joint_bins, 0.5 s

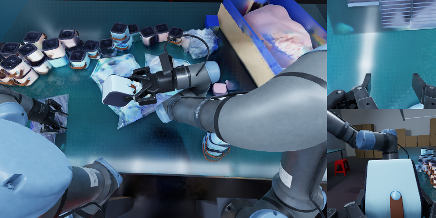R joints -53 -123 -110 48 157 -3, 394 140 304, -24 97 -4, 97 24 -4, 71. L joints -38 -83 -132 -63 78 -48, 352 442 95, 8 -25 -96, 98 18 4, 59. Camera 94 -6 768, 45 2 -89, 4 -100 -1

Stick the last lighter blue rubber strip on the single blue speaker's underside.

128 128 128 128 128 128 158 142 111 104 193 161 132 174
